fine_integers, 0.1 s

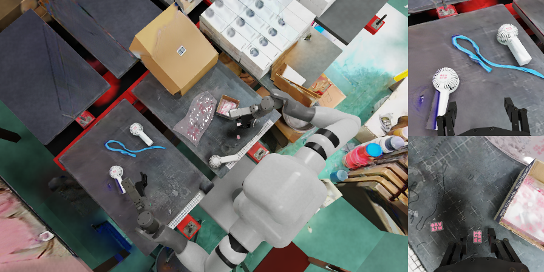R 293 -214 22, 26 39 -88, 82 -57 -1, 31. L 462 319 107, 77 -24 -59, -29 -96 1, 72. Camera 177 160 1357, 15 -15 -98, -74 -68 0
29268,-21363,2153,-25178,-13209,-6209,3079,46250,31936,10732,26563,-3887,13370,7240

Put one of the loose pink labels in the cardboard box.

29256,-21353,1654,-25252,-13095,-6221,2968,46250,31936,10732,26563,-3887,13371,7240
